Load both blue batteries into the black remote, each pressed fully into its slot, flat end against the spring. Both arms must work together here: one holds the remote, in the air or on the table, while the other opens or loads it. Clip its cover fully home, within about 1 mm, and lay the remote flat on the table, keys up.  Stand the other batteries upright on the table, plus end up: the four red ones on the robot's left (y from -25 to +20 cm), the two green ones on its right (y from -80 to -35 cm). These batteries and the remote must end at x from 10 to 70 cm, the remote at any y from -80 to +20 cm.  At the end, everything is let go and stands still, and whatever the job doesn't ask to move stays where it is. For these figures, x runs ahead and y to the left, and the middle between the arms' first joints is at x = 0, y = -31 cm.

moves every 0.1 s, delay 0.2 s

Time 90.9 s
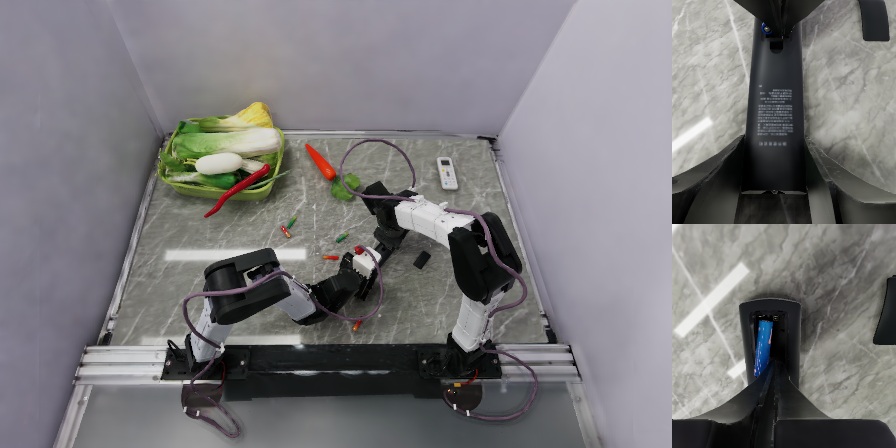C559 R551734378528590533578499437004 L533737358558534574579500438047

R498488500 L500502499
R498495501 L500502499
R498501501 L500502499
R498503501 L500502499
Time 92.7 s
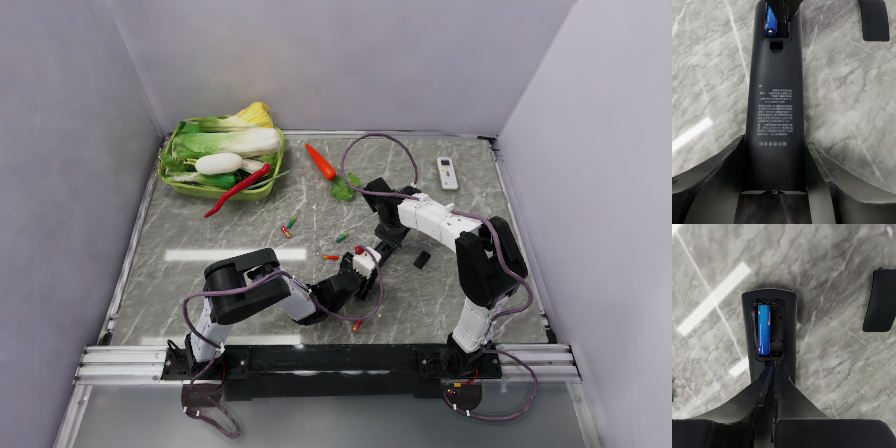C559 R550729377527590534578500437004 L533737358558534574579500438047

L500502499
L500502499
L500502499
R500500501499499505505 L500502499
R499501501498499509505 L500502499
R499502502497499513510 L500502499
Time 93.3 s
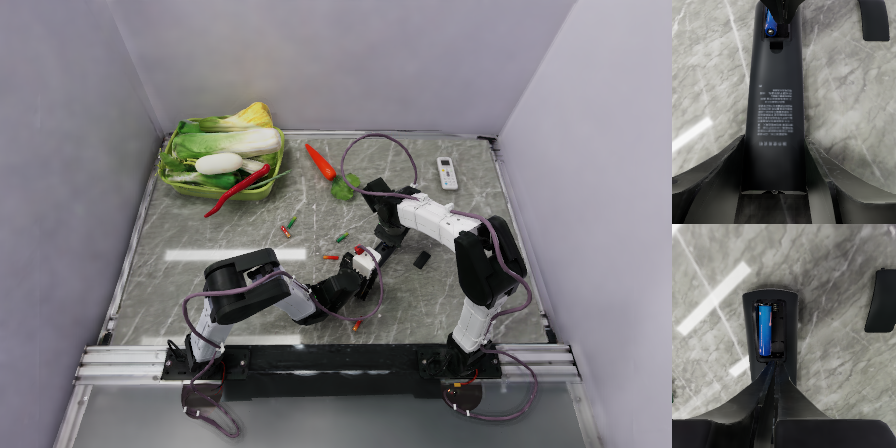C559 R550730377527590534578500437005 L533737358558534574579500438047

R501502501496499515507 L500502499
R502502500496498516506 L500502499
R501502497495497517500 L500502499
R499501496496497517500 L500502499
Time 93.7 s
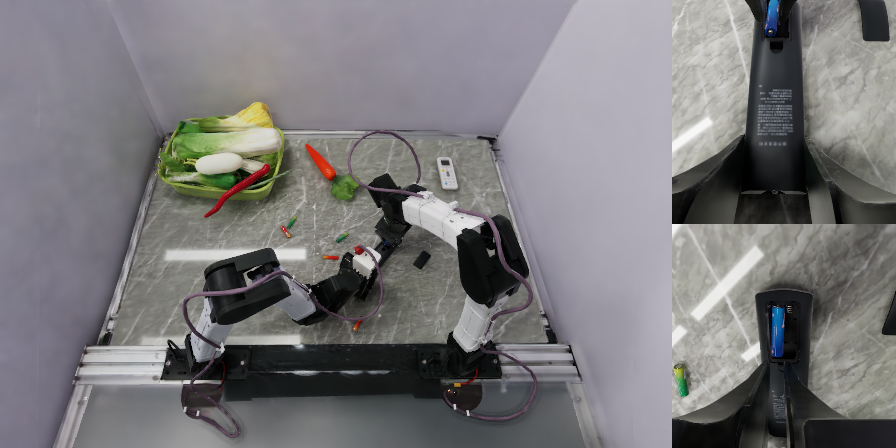C559 R549731379515594531577509437015 L533737358558534574579500438047

R498499497497496518500 L500502499
R498499496498497515500 L500502499
R498500496498497513500 L500502499
R499499496499497509500 L500502499
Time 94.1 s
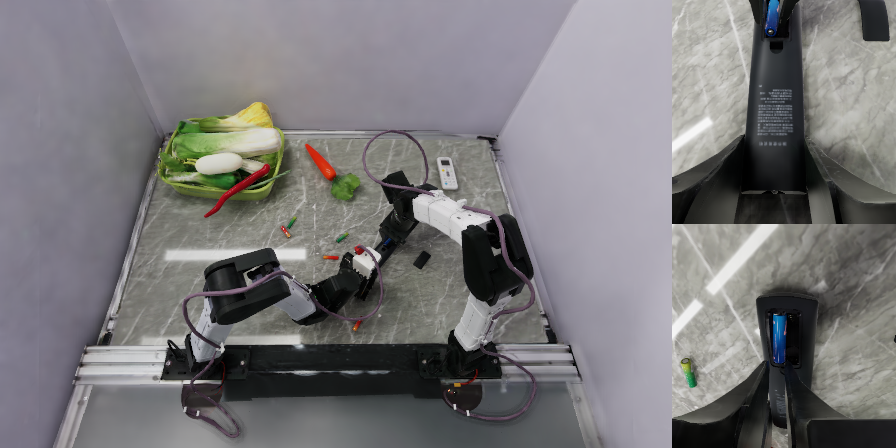C559 R549733380500597526575517437016 L533737358558534574579500438047

R500498495500497506500 L500502499
R502498495500498503500 L500502499
R503499494 L500502499
R504499494 L500502499
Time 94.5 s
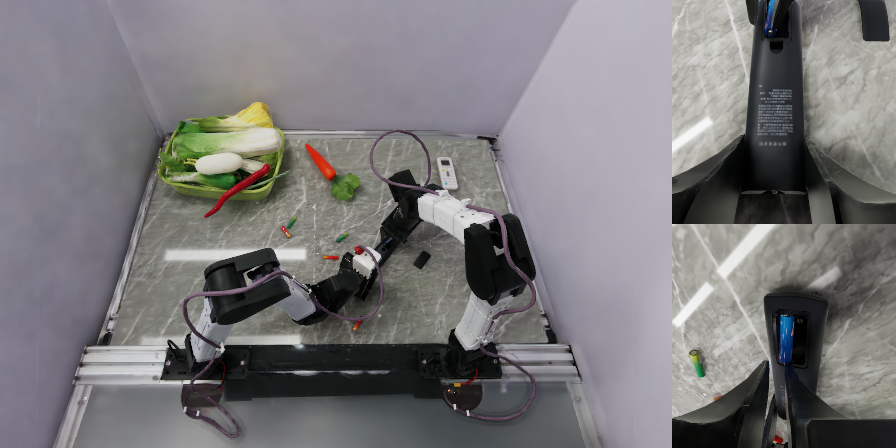C559 R548733380494597525575521437016 L533737358558534574579500438047

R504499494 L500502499
R504498495 L500502499
R503496498 L500502499
R501496500 L500502499
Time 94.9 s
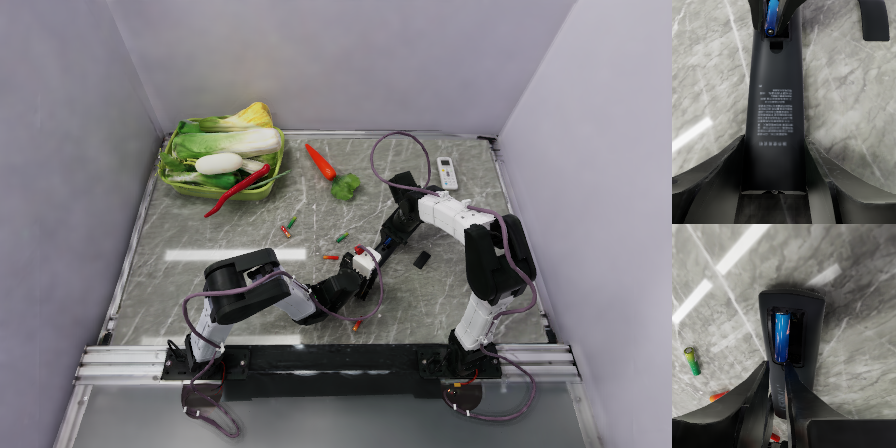C559 R548733379493597524575521438016 L533737358558534574579500438047

L500502499
L500502499
R500502499 L500502499
R500502500 L500502499
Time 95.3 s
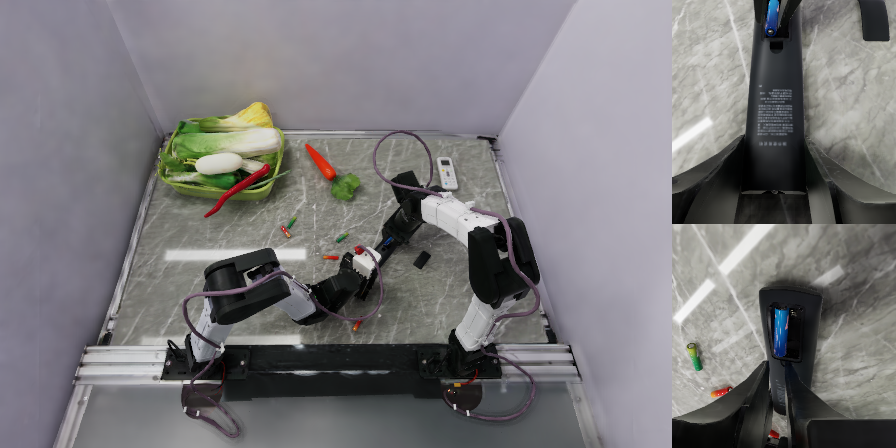C559 R548732379492596526575523438016 L533737358558534574579500438047

L500502499
L500502499
L500502499
L500502499
L500502499
R500503501 L500502499
R501505501 L500502499
R501507502 L500502499
R501509502500501499500 L500502499
R501511501 L500502499
R501512501 L500502499
R501513501 L500502499
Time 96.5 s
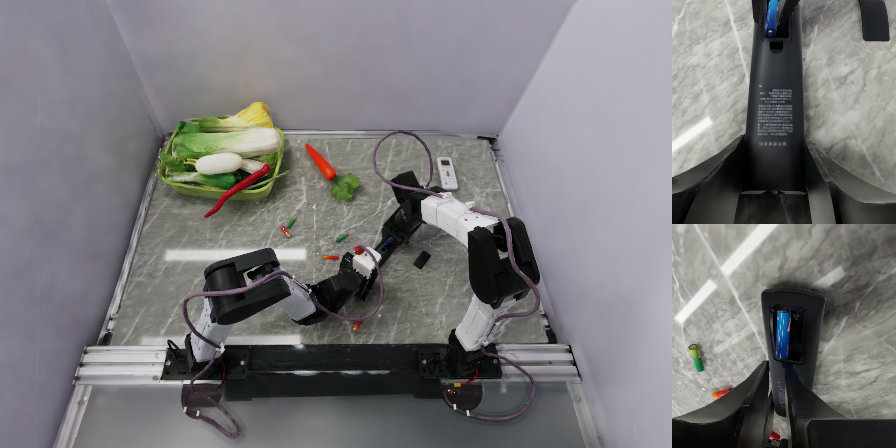C559 R548732379491596527575524439016 L533737358558534574579500438047

R501513501 L500502499
R501511500 L500502499
R501509500 L500502499
R501507500 L500502499
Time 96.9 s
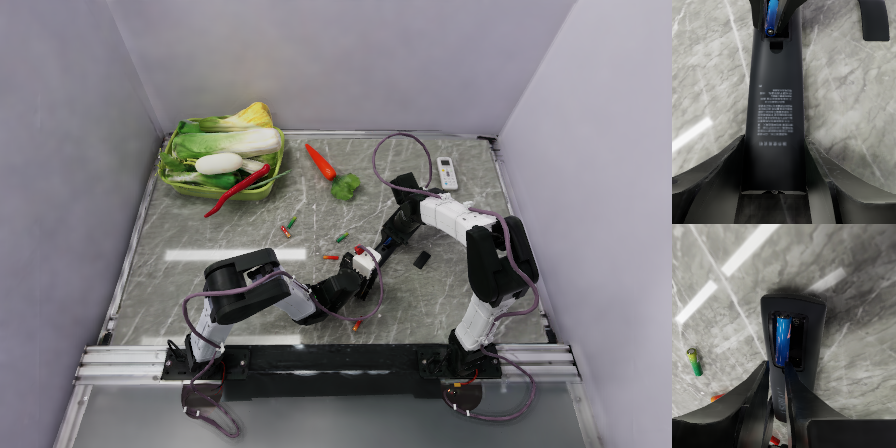C559 R548734380491596527575524439016 L533737358558534574579500438047

R501507500 L500502499
R502507499 L500502499
R501507500 L500502499
R501504500 L500502499
R501502500 L500502499
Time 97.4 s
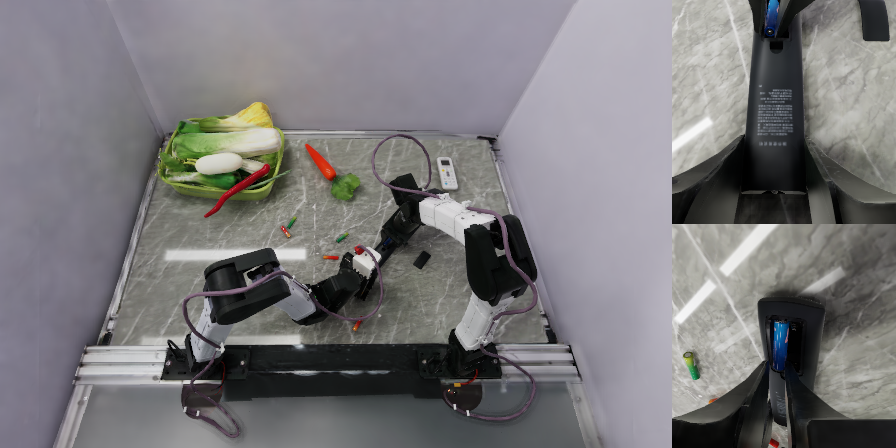C559 R548735380492596526575523438016 L533737358558534574579500438047

L500502499
L500502499
L500502499
R502501499 L500502499
L500502499
L500502499
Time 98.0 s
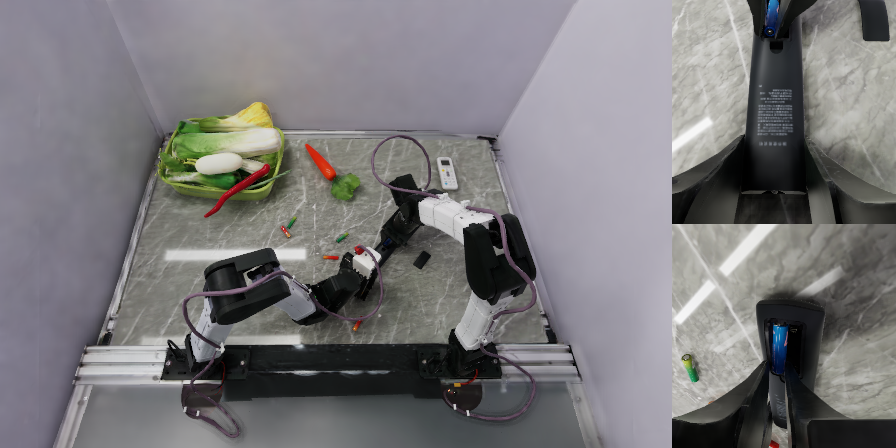C559 R548736380492596526575523438016 L533737358558534574579500438047

L500502499
L500502499
L500502499
L500502499
L500502499
L500502499
L500502499
R502501500 L500502499
R502501500 L500502499
R502500500500500499484 L500502499
R502500500500500499484 L500502499
R502501500500500499486 L500502499
R502501500500499499487 L500502499
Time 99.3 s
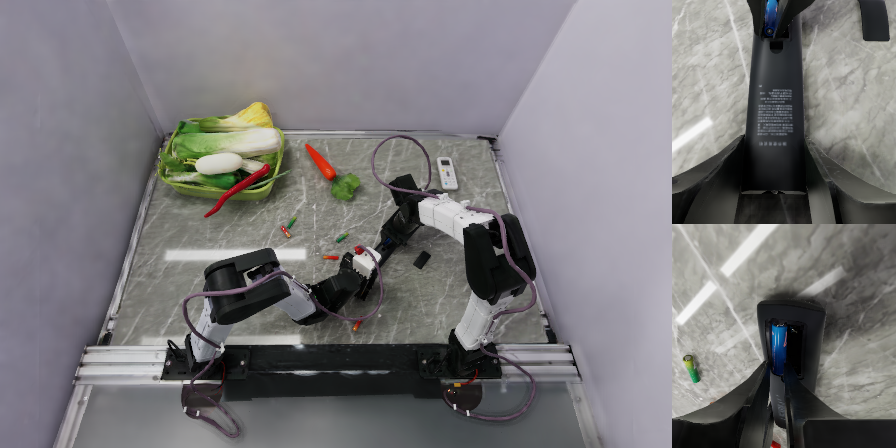C559 R548736380492596526575523438014 L533737358558534574579500438047

R502501500500499499487 L500502499
R502498499 L500502499
R502495499 L500502499
R504491498 L500502499
R505488497 L500502499
R507483496 L500502499
R508480495 L500502499
R505482496500499500491 L500502499
R504482498500499501491 L500502499
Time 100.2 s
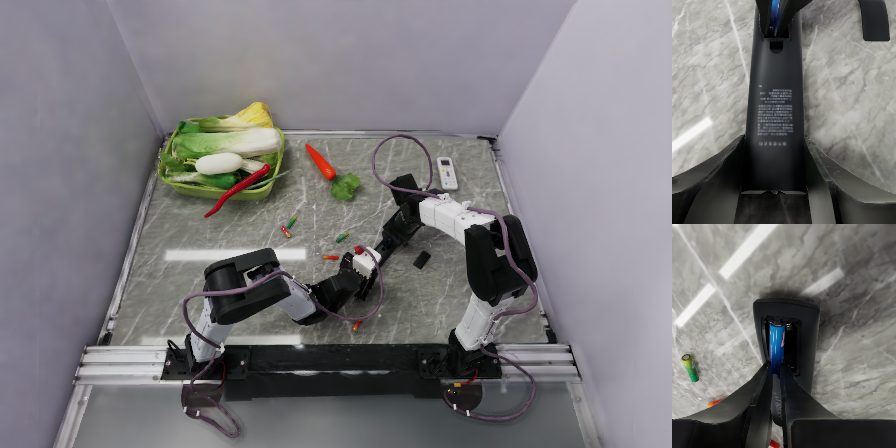C559 R549735379493596526575522437010 L533737358558534574579500439047

R500500500500500500491 L500502499
R500500500 L500502499
L500502499
R499499502 L500502499
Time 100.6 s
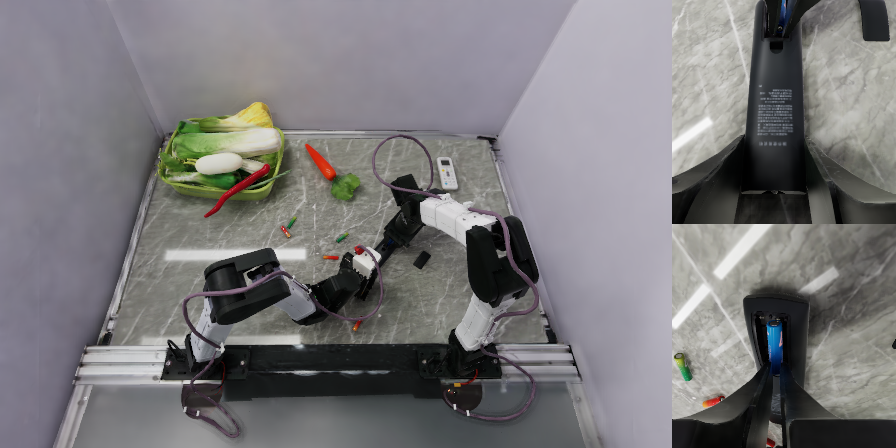C559 R550735378495597525575520437010 L533737358558534574579500439047

R499498502 L500502499
R499495502 L500502499
R499492502 L500502499
R499492501497499500491 L500502499
R498492501493498499491 L500502499
R498492500489498498491 L500502499
R497493500486497498491 L500502499
R497493499485496498491 L500502499
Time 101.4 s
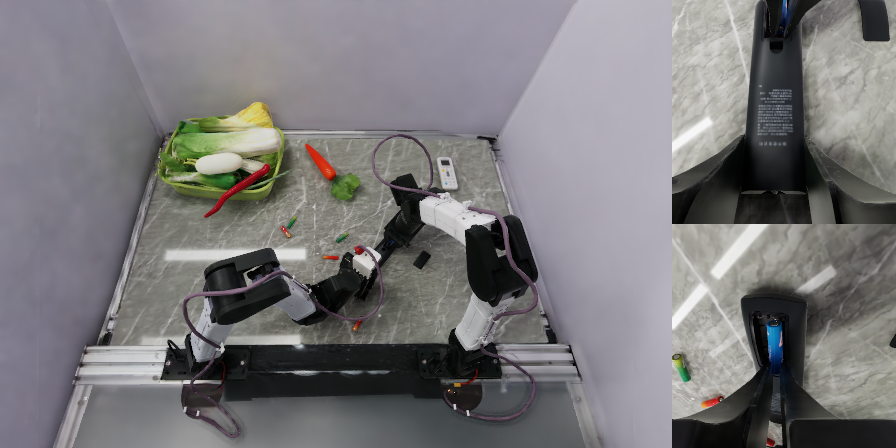C559 R550734378497598520575516436010 L533737358558534574579500439047

R497493498484496498491 L500502499
R497494497484496499491 L500502499
R497494496484496500491 L500502499
R497494496488496501491 L500502499
